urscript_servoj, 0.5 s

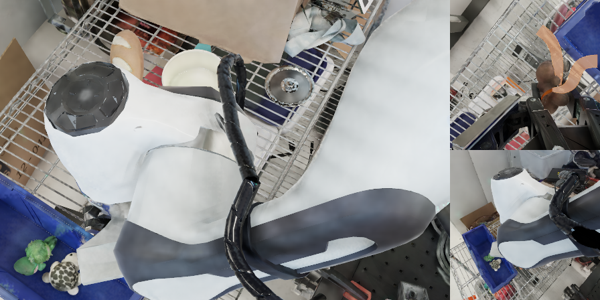R joints 27 29 -3 -108 2 136 66, 580 264 179, -1 1 -100, 69 73 0, 33. Camera 378 373 866, 23 -35 -91, -83 -55 0
servoj([0.4721, 0.5042, -0.0499, -1.8790, 0.0423, 2.3727, 1.1562])
rq_move(159)

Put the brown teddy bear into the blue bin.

servoj([0.6248, 0.9147, -0.1568, -1.2725, 0.1553, 2.1612, 1.9742])
rq_move(255)
